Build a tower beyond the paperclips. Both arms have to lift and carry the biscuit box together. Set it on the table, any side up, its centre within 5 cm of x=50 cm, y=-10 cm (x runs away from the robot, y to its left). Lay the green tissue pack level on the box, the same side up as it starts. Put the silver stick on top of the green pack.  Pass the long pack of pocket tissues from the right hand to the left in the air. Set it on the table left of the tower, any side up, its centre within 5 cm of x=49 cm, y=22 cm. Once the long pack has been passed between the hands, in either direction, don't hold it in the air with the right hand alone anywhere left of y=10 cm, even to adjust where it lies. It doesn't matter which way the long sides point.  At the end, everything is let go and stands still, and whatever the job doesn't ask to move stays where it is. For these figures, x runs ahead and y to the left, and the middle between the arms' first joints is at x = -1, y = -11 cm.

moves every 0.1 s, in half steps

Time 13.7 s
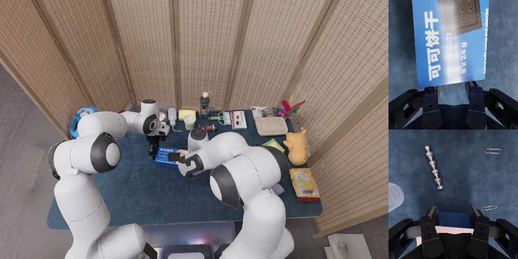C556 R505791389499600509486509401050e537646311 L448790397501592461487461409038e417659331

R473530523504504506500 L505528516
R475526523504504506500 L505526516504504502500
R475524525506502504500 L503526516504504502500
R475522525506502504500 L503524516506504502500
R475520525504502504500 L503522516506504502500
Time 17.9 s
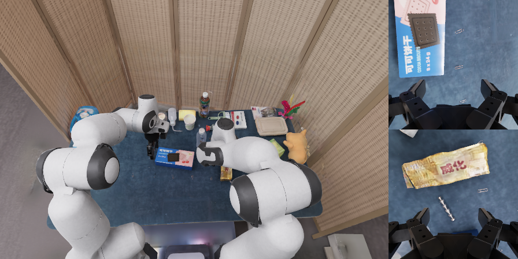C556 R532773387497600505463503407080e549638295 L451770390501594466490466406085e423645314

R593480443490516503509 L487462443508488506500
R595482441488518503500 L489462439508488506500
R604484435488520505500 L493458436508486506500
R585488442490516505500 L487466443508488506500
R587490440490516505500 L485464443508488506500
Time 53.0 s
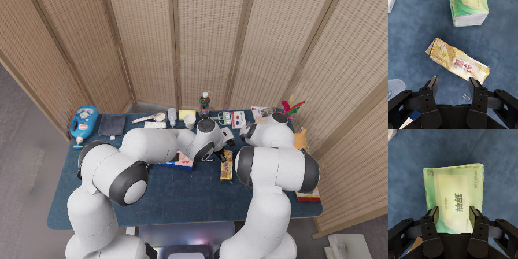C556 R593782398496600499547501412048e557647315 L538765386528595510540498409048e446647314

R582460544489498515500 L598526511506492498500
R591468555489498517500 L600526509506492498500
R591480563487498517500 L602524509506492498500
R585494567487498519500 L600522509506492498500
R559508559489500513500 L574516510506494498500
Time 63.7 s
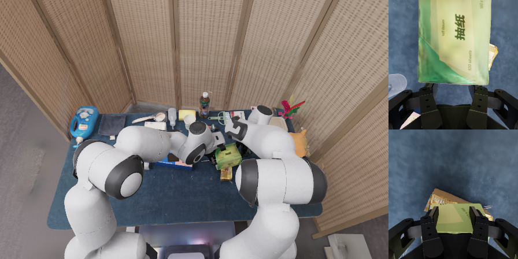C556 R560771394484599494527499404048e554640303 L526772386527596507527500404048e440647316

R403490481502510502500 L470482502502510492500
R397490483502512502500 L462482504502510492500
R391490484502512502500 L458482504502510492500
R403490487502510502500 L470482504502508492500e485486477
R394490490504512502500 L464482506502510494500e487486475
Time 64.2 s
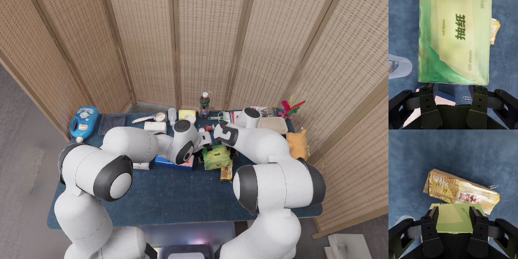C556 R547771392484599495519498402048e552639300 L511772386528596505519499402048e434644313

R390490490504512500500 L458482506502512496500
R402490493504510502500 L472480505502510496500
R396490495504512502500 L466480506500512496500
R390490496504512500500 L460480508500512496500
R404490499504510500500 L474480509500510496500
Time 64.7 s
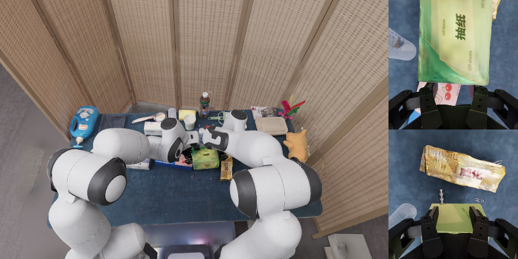C556 R533771390484599496511498401048e550639298 L497772387527596503511500401048e430642309

R396490503504512500500 L465482512500512496500
R392490504504512500500 L463482512500514498500
R404492507504510500500 L475482511498512496500
R397494511506510500500 L469484514498512496500
R391496516506512500500 L463486518498514496500
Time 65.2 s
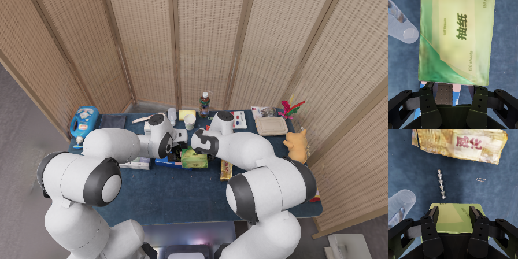C556 R519770389485599497501498400048e547639298 L483772390526597501503500400048e427641306

R405496519506508500500 L477488515500512496500
R399502525504510500500 L471490521498512496500
R394506532504510500500 L465492524498514496500
R404506535504508500500 L477492523498512496500
R398512543506508500500 L466496528498512496500
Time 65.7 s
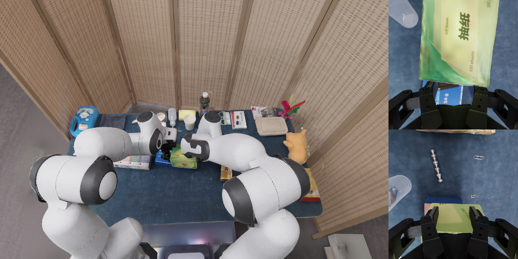C556 R506770388486599498493497400048e544639298 L470773393525597500495501400048e424641306

R397516547506510500500 L462500532498514498500
R411516547506508500500 L476500529496512498500
R417522548506508500500 L478508529496512498500
R427526550506506500500 L484514529496512496500
R439522549506504500500 L497516524496512494500
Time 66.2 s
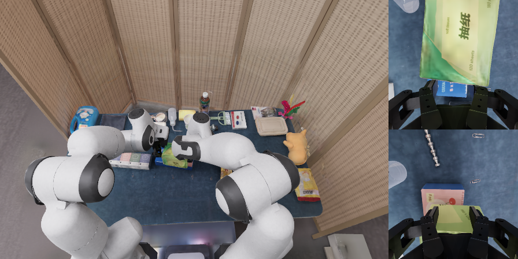C556 R496772388487599498487497401048e540641301 L460773396523597500490502401048e422641306

R451528550508502500500 L503528520494510494500
R461530548508502500500 L509536517492508494500
R468530546508502500500 L513538515492506494500
R472530547508502502500 L515540513492506494500e475530551
R476528547508500502500 L517540513494504494500
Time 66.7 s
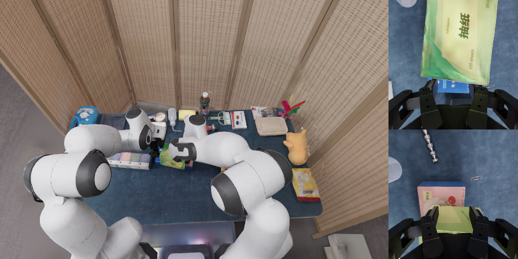C556 R494777389487599498486496401048e537643304 L457776397524597498488501401048e419643309

R478526547508500502500 L517538513496506496500
R480524547508500502500 L517536513496504496500
R480522547508500504500 L517534511498504496500
R480520547510500505500 L515534513498504496500
R480514547510500505500 L515530511498504498500
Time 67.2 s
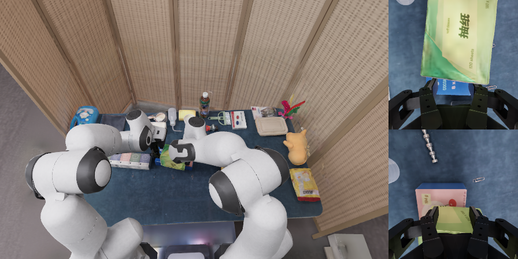C556 R494780389488599498485497401048e536644306 L458779398525597498488501401048e418644311

R480510545508500504500 L515526511496504498500
R480508545508500504500 L516522509496504498500
R480508545508500504500 L516522509496504498500
R480508545508500504500 L516520509496504498500
R482508541506500504500 L516522509496504498500
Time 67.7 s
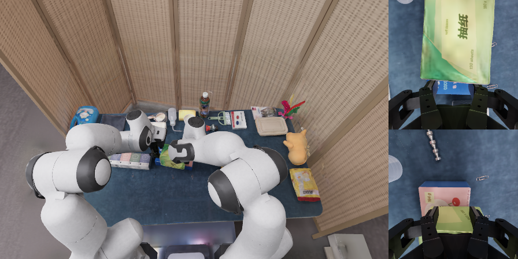C556 R493780391488599500485498401048e535645307 L457779398524597498487501401048e417645312

R486506533 L518520505496504496500
R489504523 L520518501496502496500
R489502515 L518514495
R487498511 L516510493
R488498507 L517508491
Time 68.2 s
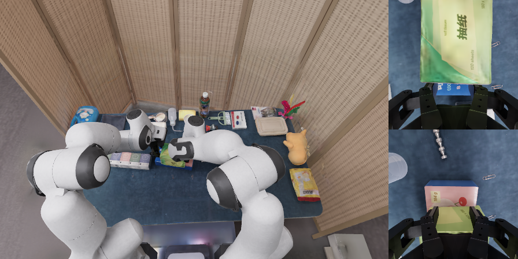C556 R493781393488599501486499401048e535646309 L457781400525597498486501401048e416646314

R488498507 L517508491
R488498507 L517508491
R488498507 L517508491
R488498507 L517508491
R488498507 L517508491
R488498507 L517508491
R488498507 L517508491
R488498507 L517508491
R488498507 L517508491
R492498508 L513508491
R496498506 L506508492
R508498504 L496508494
R520498503 L484508495
R534498500 L472506497
R544498496 L460504498
R559498489506496498500 L450486497
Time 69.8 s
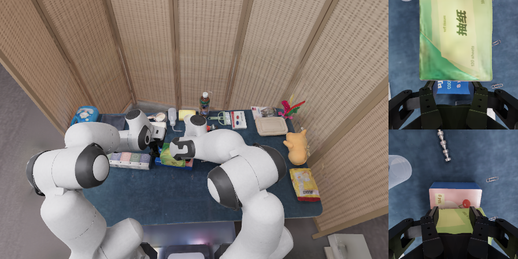C556 R495781395487599502486500401048e536646310 L456782400525597498486501401048e415647315

R571496482508492494500 L440466497
R585494474513486491500 L432442490
R598490469517482487500 L431422484
R590482467515482487500 L441422477
R590480465513482487500 L434420462
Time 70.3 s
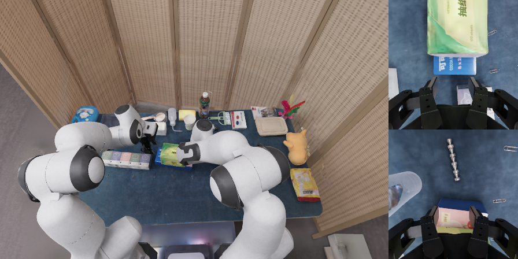C556 R505783396490599510494509401048e538645309 L447775402528596497486501401048e414645310

R590478467513480489500 L428422452
R584480470511480489500 L431430448
R583486474509480488500 L425438442498500506500
R575488476505482490500 L429448438498498506500
R567490477502486492500 L435456439
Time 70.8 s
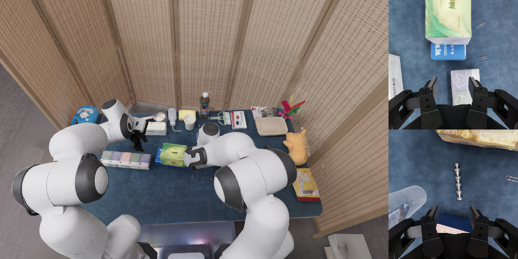C556 R514783396494599515505515401048e540644307 L436764399528596497485501401048e419640302

R561490479502488492500 L445462443
R551488477500490492500 L459472450
R545490476500492494500 L464476452
R541490476500492494500 L468478454
R541490476500492494500 L468480456
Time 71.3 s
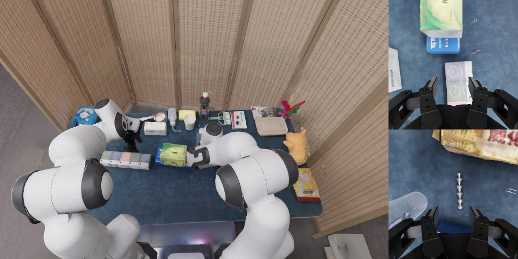C556 R518784397496599515510516402048e541644308 L431760396527596496485500401048e422638297

R541490476500494494500 L468480456
R541492478500494494500 L468480458
R541492478500494496500 L468480458
R537492478500494496500 L474482459
R535492476 L476484461
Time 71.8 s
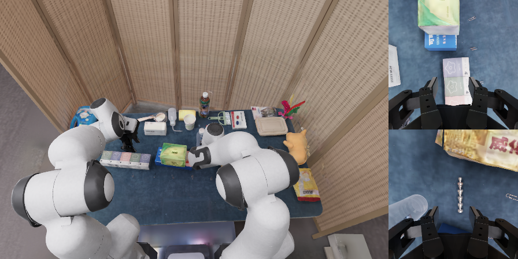C556 R520784397496599516512516402048e542644308 L428759395527596496485500401048e424637296

R533492476 L478484461
R529492476 L482486463
R529492476 L484488463
R529492476 L484490463
R529492476 L486490465
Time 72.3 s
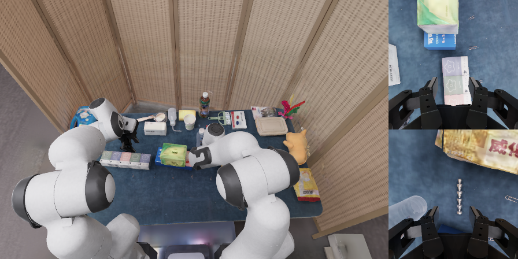C556 R521784397497599515513516402048e542643308 L427758394527596496485500401048e425637295

R527490477 L486490465
R519488481 L483488471
R509488488 L485486481
R500490494 L490484491504500506500
R498496500 L496486500
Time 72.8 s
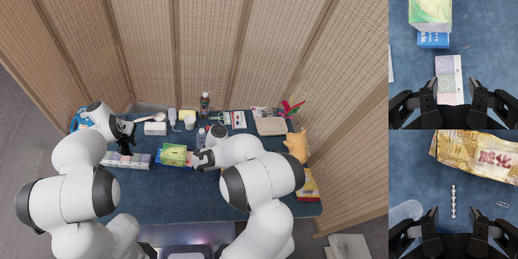C556 R525782394497599516514516402048e544642305 L425757390526596496486500401048e429636292

L502492504
R498506502 L504498504
R498506502 L506504504
R498506502 L508506504
R498506502 L508506504
R498506502 L508504506
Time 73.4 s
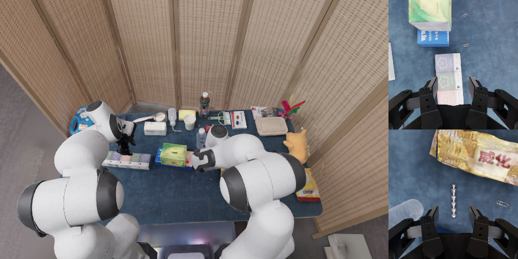C556 R525782394497599516514516402048e544642304 L425756390524597497486500401048e431636290

R498506502 L506504506
R498506502 L504504506
R498506504 L502504506
R498506504 L502504506
R498504504 L502504506
R496504506 L502504506
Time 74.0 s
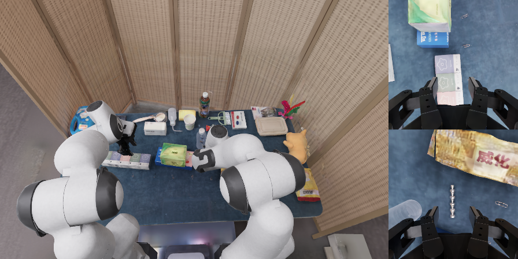C556 R525783393497599515514515402048e544642305 L425757389525597496485500401048e430636291

R496502506 L502502508
R496500506 L500498508
R498500506 L498498508
R500498504 L498496506
L498498504
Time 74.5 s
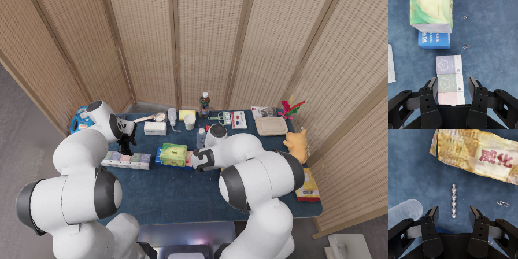C556 R524783394497599515515516402048e543642305 L426757390526597496486500401048e429636291

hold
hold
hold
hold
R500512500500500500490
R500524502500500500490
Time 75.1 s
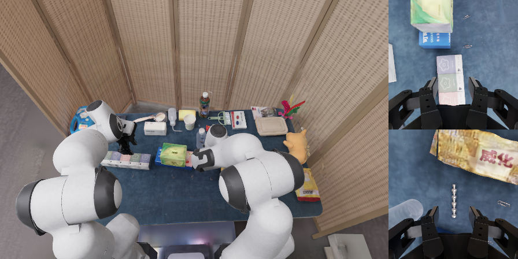C556 R524783394498599515515515402043e543642306 L426757391526597497486500401048e429636291

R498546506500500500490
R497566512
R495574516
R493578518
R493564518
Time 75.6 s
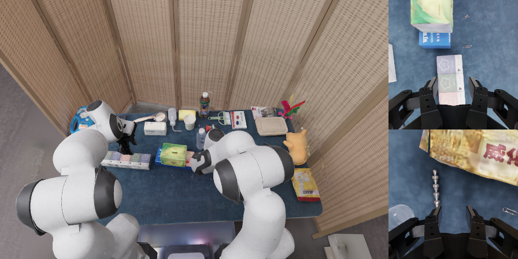C556 R524792394499599515515515402038e540646313 L426757391526597497486500401048e429636291

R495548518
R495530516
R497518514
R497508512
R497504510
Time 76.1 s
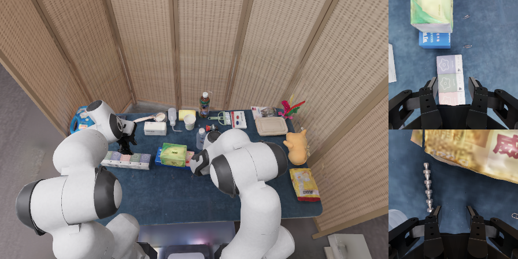C556 R524799395499599514515514402038e539650318 L426757391526597497486500401048e429636291

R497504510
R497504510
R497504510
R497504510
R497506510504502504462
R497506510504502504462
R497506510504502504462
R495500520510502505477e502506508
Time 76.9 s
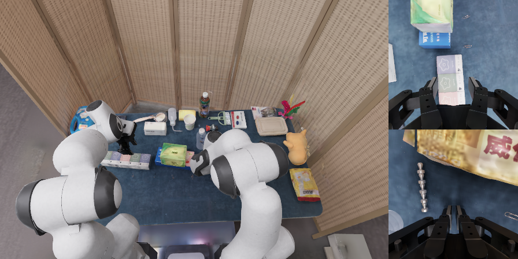C556 R524799393500599511515511402008e539650317 L425757391526597497486500401048e429636291

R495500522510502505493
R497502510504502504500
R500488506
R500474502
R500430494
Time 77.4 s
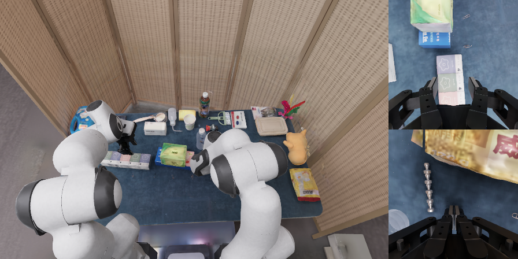C556 R524799396499599514515514402002e539650318 L425757391526597497486500401048e429636291

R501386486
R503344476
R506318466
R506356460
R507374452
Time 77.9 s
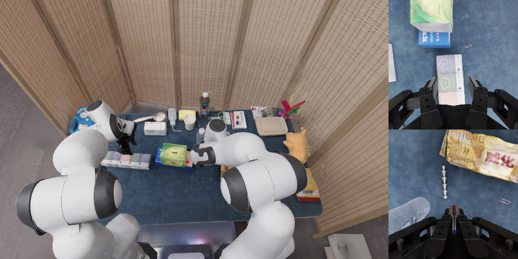C556 R524776397498599515515515402002e545641302 L425757391525597497486500401048e429636291

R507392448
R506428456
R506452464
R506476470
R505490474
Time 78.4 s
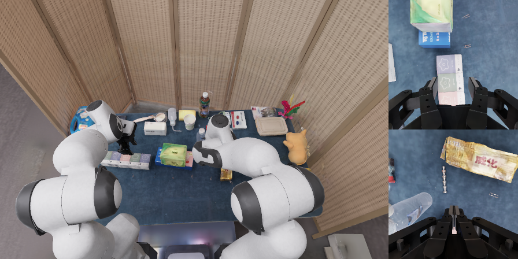C556 R524765393498599515515515402002e549637292 L425757391525597497486500401048e429636291

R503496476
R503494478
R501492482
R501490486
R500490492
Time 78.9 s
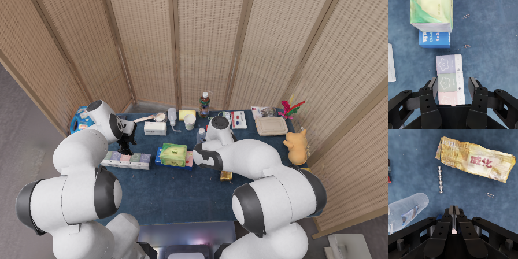C556 R524765391498599514514515402002e550636290 L425757390525597497486500401048e429636291

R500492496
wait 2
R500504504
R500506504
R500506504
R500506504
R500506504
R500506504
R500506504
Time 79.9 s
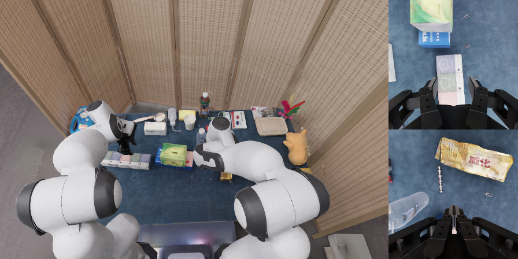C556 R525764390497599515514515402002e550636288 L425757390525597497486500401048e429636291

R507510510498500500522
R515516517496500502522
R530528534492500506522
R544538548487500509510
R549546563483500513517
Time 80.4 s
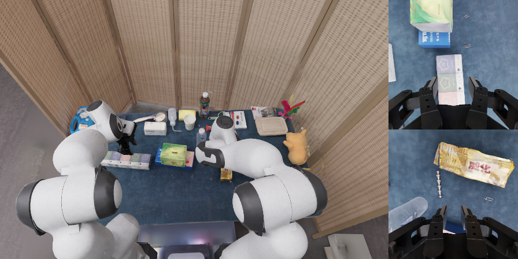C556 R529767392496599512513513402024e550637292 L425757390525597497486500401048e429636291

R550554569481500513517
R532560568483500511516
R513564563485500511500
R495564554487498511500
R484558545489498511500
